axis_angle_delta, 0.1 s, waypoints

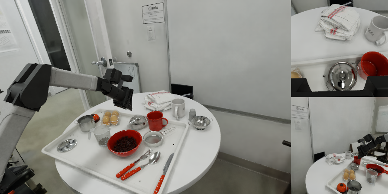R 605 -4 147, 73 1 -68, 0 -100 -1, 32. Camera 46 -511 560, 74 51 -43, 52 -85 -12

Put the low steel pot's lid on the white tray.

position: -0.6 -0.6 -3.0; rotation: 0.00 0.99 -0.17 3.7; gripper: 3.2
